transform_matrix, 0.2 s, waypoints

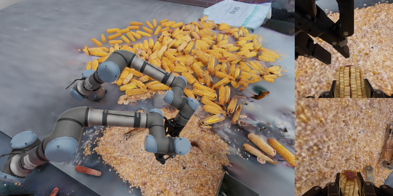R 701 13 124, -37 32 -87, -81 35 47, 33. L 704 67 94, -28 -50 -82, -87 49 0, 50. Camera 833 -496 1114, -28 62 -73, 91 41 0
right matrix: -0.460 -0.808 -0.367 0.701 -0.878 0.354 0.322 0.013 -0.130 0.470 -0.873 0.124; gripper: 0.033
left matrix: -0.398 -0.874 -0.280 0.704 -0.714 0.486 -0.503 0.067 0.575 0.000 -0.818 0.094; gripper: 0.050

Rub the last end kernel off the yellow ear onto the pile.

right matrix: -0.458 -0.798 -0.392 0.703 -0.880 0.345 0.326 0.014 -0.125 0.495 -0.860 0.118
left matrix: -0.399 -0.874 -0.278 0.704 -0.714 0.486 -0.503 0.068 0.575 -0.002 -0.818 0.094; gripper: 0.010
